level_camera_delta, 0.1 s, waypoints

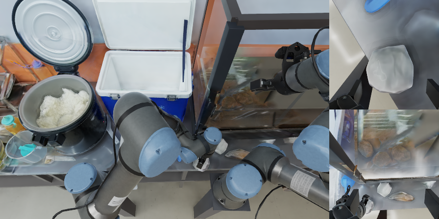R 351 549 436, -1 87 48, 100 3 -2, 88. L 203 1074 364, 0 100 1, 45 -1 89, 87. Camera 1159, 0 84 54, 100 1 0

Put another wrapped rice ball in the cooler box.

L500545497500500500501
